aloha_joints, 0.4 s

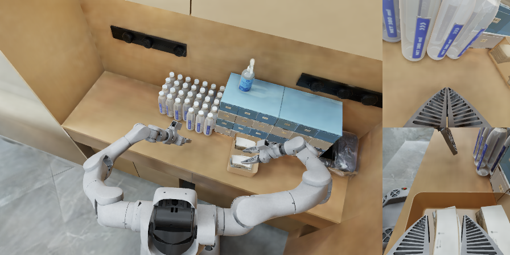R joints 59 -77 -149 -74 54 24 60, 458 -349 102, 14 65 -75, 98 -21 0, 67. L joints 5 41 58 -93 -90 51 13, 569 -24 51, 33 -58 -75, -51 -77 38, 0. Camera -166 -39 1351, 54 1 -84, 6 -100 3
[0.086, 0.721, 1.005, -1.629, -1.578, 0.883, 0.231, 0.00, 1.030, -1.343, -2.606, -1.283, 0.939, 0.414, 1.050, 0.55]

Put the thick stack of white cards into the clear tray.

[0.086, 0.721, 1.005, -1.629, -1.578, 0.883, 0.231, 0.00, 1.269, -1.357, -2.718, -1.381, 0.937, 0.294, 1.082, 0.56]
